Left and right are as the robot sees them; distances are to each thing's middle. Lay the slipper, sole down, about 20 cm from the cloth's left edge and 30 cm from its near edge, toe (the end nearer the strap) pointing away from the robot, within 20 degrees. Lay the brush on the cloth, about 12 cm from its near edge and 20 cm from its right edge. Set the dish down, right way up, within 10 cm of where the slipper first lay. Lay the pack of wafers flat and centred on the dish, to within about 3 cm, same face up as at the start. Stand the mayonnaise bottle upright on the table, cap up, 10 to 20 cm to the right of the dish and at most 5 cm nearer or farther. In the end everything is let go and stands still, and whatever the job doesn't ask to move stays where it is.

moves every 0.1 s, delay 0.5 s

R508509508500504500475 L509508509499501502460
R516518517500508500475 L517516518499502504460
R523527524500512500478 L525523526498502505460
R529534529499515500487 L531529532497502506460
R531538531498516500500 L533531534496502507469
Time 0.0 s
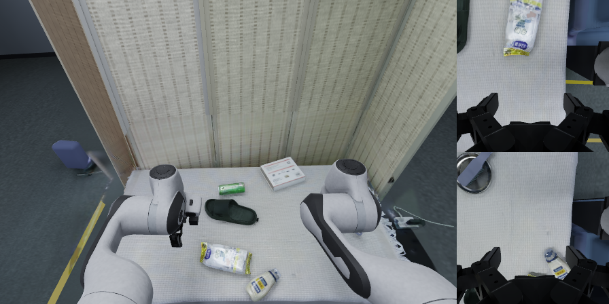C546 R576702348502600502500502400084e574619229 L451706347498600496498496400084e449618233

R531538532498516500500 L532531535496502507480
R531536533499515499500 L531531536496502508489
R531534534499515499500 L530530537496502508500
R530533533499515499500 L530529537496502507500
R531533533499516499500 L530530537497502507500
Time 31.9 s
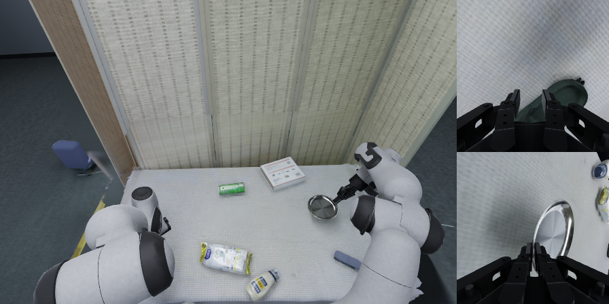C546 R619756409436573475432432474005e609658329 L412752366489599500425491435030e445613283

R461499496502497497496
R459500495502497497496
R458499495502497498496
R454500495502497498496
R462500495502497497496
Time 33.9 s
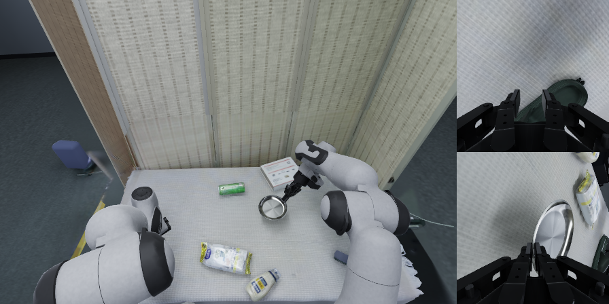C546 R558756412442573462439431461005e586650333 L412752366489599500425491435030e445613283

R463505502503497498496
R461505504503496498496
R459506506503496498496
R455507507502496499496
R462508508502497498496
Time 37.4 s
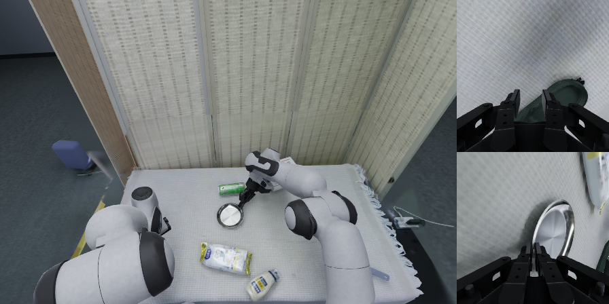C546 R506773415450574454445432451005e566669342 L412752366489599500425491435030e445613283

R503503499
R502503499
R502503499
R502502499
R502502499
R502501499
R502500499
R502500499
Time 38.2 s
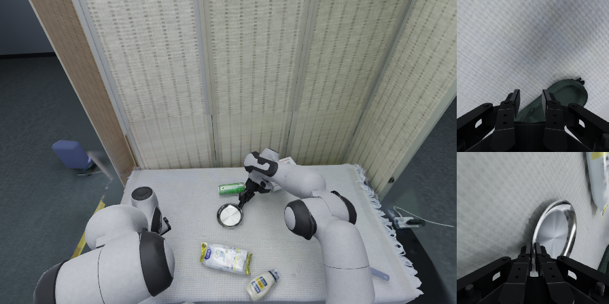C546 R506773415451574455446433449005e565669342 L412752366489599500425491435030e445613283

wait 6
R500499500500501500514 L500500500500500500470
R500499500500501500514 L500500500500500500470
R500498500499501500512 L500500500500500500473
R497496500 L500500500500500500482
R497495501 L500500500500500500493
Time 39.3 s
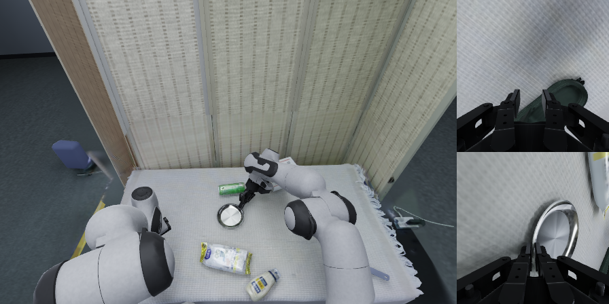C546 R507774414451574455446433449005e565669342 L412752366489599500425491435029e445613283

R495494501
R495494501
R495495500
R495496500
R495497500
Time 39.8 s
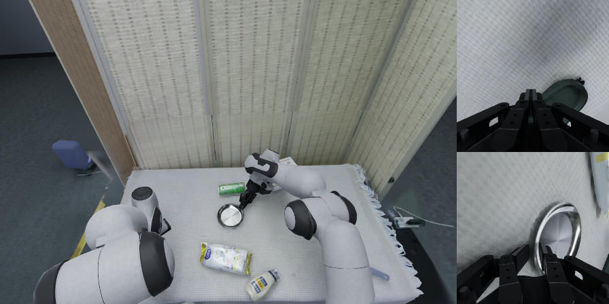C546 R508775414452575455445434449018e565669342 L412752366489599500425491435001e445613283

R495497500
R496498500
R501485504 L507501499499497499499
R508472509 L513502497497494498499
R514459513 L520503495496491496499
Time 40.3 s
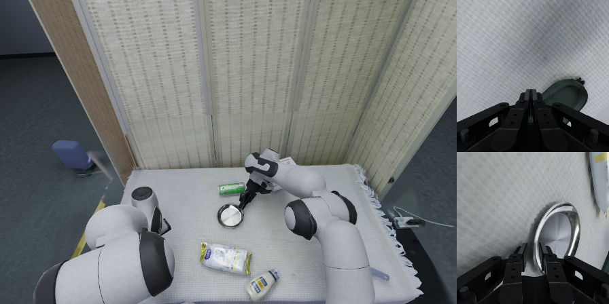C546 R508774414452575455445434449018e565669342 L412752366489599500425491435001e445613283

R515462511 L519503495496492496499
R515459501502498500500 L521504494495491495499
R513459490504496499500 L523504493494489495499
R511457480505495499500 L526504493493488494499
R512468464508492498500 L528504494493488493499
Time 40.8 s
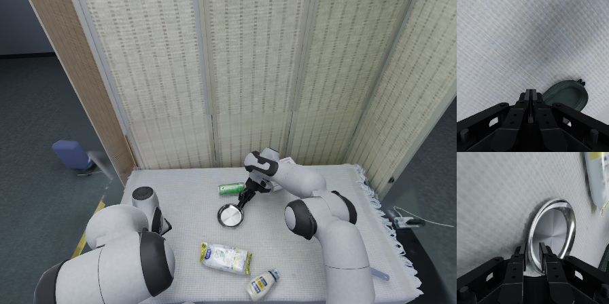C546 R508768417450574455445433450018e566666341 L414753366490599499428491431001e445613283

R514481452512490498500 L528504495493488493499
R516494443515489497500 L527504496493488493499
R516501448513491497500 L522503497494491494499
R518503445513491497500 L523503498494491494499
R519503445515490497500 L524503497494490494499
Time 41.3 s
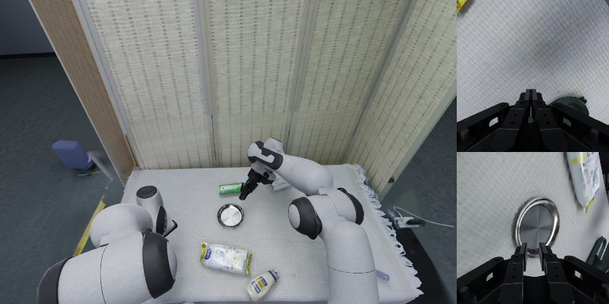C546 R509755416451576457446435447018e567658337 L420754363494600494436491424001e446613283

R519503443517489497500 L527504497494489493499
R517501451514491498500 L523503498494491494499
R517500449515491498500 L524503498494491494499
R516499449516490498500 L525503497494490494499
R516500446517490498500 L527503497494489493499
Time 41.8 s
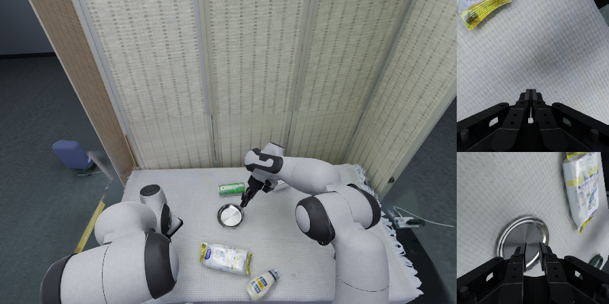C546 R510755402456582463451444433018e567641326 L427755362500599489445490417001e447614284

R515499454515491498500 L524503497494491494499
R515499453515491498500 L524503497494491494499
R516499453516490498500 L525502498494490493499
R516499450518489498500 L528503497494489493499
R514499457515491498500 L524502498494491494499
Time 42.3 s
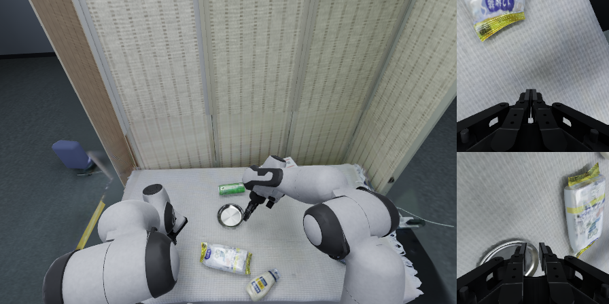C546 R513757384462588473459457420018e567628313 L434756360507599484455489411001e447614285

R514498455516491498500 L525502498494491494499
R514498455516490498500 L526502498494491493499
R515498453517489497500 L528502497494490493499
R515498459515490497500 L525502498494491493499
R514497463515491497500 L524501498495492494499
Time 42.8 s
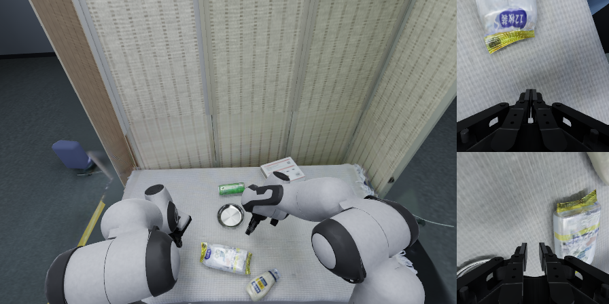C546 R515759368465592483466470411018e566620300 L440757359513597481465487407001e447614286

R513496469514492498500 L522501498495493494499
R512496473512492498500 L520501499495494494499
R511496477511493498500 L519500499495495495499
R510496481510494498500 L517500500496495495499
R508496485509494498500 L516500500496496495499
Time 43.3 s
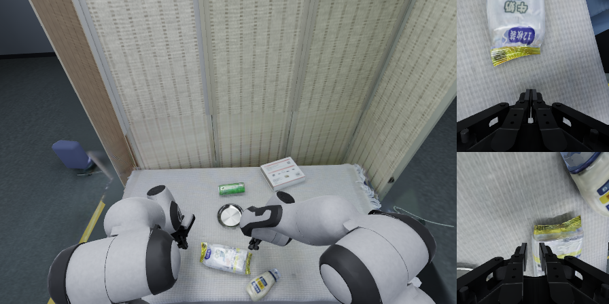C546 R517760354467594493474484405018e565616287 L446759357519596479475484405001e447614287

R507496488508495498500 L515499500497496495499
R506496490507495498500 L515499500497497496499
R506496490507495498500 L515499500497497496499
R506497490506495499500 L515499500497497496499
R505497492506495499500 L514499500497498496499
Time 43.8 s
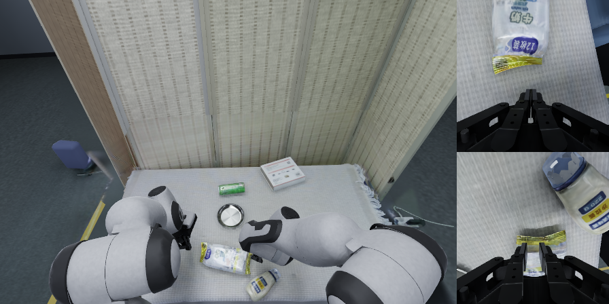C546 R519760346468595499478492403018e564614280 L449759357522595478479482404001e447615288

R505496495505496499500 L512499500497498496499
R505496498505497499500 L511499500497499496499
R504496500504497499500 L511499500497499496499
R504496500504497499500 L510498500498499496499
R503496500504497499500 L509499501498500497499
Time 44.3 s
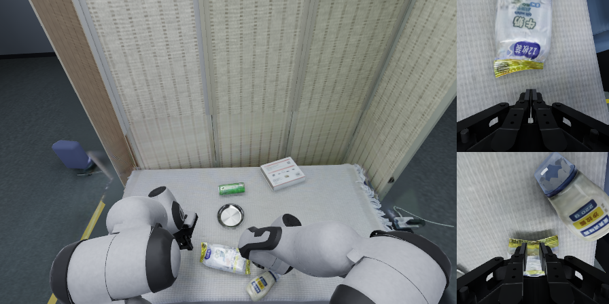C546 R520761342468595502481496402018e563613276 L450759357524594478482482403001e446615289

R503497500503498499500 L505499501
R502497499 L502500501
hold
hold
L498500499
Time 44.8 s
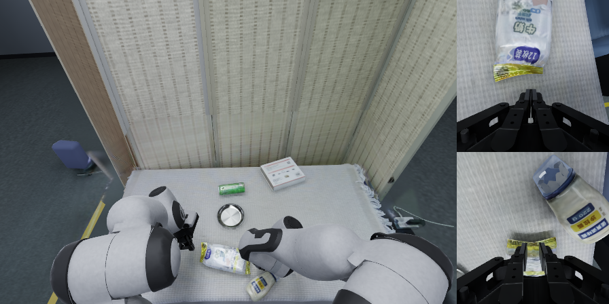C546 R520760342469595504483499402018e563613275 L453759356527593476483480404001e446615289

L498500499
hold
hold
hold
hold
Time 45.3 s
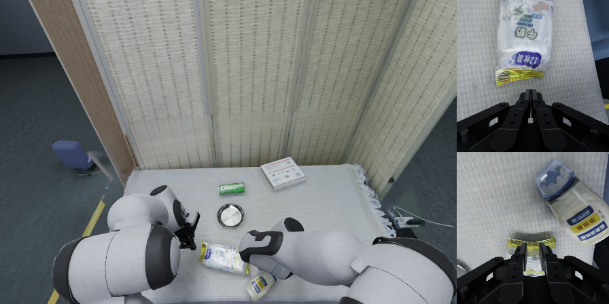C546 R521759342469595505484500401018e564613273 L454759357528593475482480404001e446615290

hold
hold
R499515500499500500516 L499513499
R499528500499500500516 L499526499
R498539500499500500513 L499538499
R497545501499500500505 L498544500
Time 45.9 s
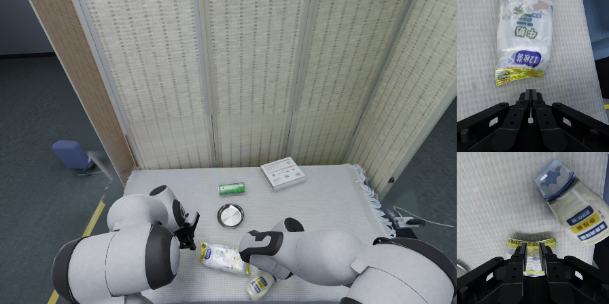C546 R521759342469595505484500401018e563613274 L453759357528593475482480404001e446615291

R494537504 L498537500
R492531506 L497531501
R491525508 L497524503
R492518508 L497517505502501502499
R492513507 L497512506502501502499
